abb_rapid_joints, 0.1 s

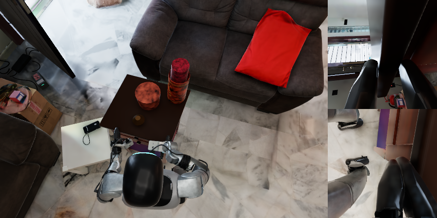R joints -22 -20 55 -21 -29 65 50, 218 -21 732, 27 34 -90, 96 -8 26, 0. L joints 8 26 -15 13 61 12 22, 299 223 739, 98 12 -15, -15 -4 -99, 24. Camera -41 -47 1822, 40 1 -91, 2 -100 0
T_ROB_R: MoveAbsJ [-22.1,-20.1,54.8,-21.1,-28.8,65.0,49.9], vmax, fine, tool0;
T_ROB_R: g_MoveTo 0.0;
T_ROB_L: MoveAbsJ [8.2,26.0,-14.6,13.0,60.9,12.3,22.0], vmax, fine, tool0;
T_ROB_L: g_MoveTo 24.0;

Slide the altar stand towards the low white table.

T_ROB_R: MoveAbsJ [-22.0,-20.4,54.5,-21.5,-29.1,65.2,49.4], vmax, fine, tool0;
T_ROB_L: MoveAbsJ [9.4,25.8,-14.4,13.5,61.1,13.7,21.1], vmax, fine, tool0;
T_ROB_L: g_MoveTo 0.0;
